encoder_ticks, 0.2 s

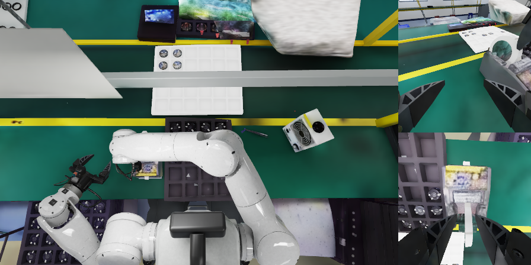R joints -160 115 156 -71 23 -4 67, 294 235 171, 9 2 -100, -5 100 2, 38. L joints 129 -76 -151 -120 -6 28 -74, 255 424 145, 75 -28 -59, -36 -93 -2, 90. Camera 154 -1 1113, 23 0 -97, 0 -100 0
225,3360,3828,1239,2312,2002,2807,38,3511,1187,328,683,1982,2370,1201,90

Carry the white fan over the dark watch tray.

243,3352,3846,1237,2321,1996,2823,40,3512,1188,329,684,1980,2369,1203,90
